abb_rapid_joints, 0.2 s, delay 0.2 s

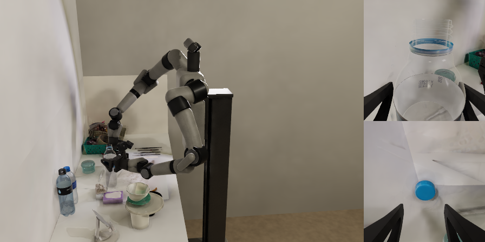R joints -47 41 -74 -77 -56 -31 -44, 445 -198 53, 3 -1 -100, 26 97 0, 48. L joints 15 37 -35 -106 10 -25 2, 458 16 156, 81 -58 5, -58 -81 0, 76. Torso joints 707. Base. Camera 281 1641 935, -11 -93 -34, -99 12 0
T_ROB_R: MoveAbsJ [-47.3,41.5,-74.4,-77.0,-56.3,-31.3,-44.1], vmax, fine, tool0;
T_ROB_R: g_MoveTo 47.6;
T_ROB_L: MoveAbsJ [15.0,36.9,-34.8,-106.2,9.8,-24.8,1.6], vmax, fine, tool0;
T_ROB_L: g_MoveTo 75.7;
Set_torso [706.8];
Set_base [0.0,0.0,0.0];

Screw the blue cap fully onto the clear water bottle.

T_ROB_R: MoveAbsJ [-45.1,38.8,-73.7,-73.5,-57.7,-32.2,-43.9], vmax, fine, tool0;
T_ROB_R: g_MoveTo 48.2;
T_ROB_L: MoveAbsJ [15.1,36.8,-34.8,-106.0,9.8,-24.7,1.5], vmax, fine, tool0;
T_ROB_L: g_MoveTo 16.7;
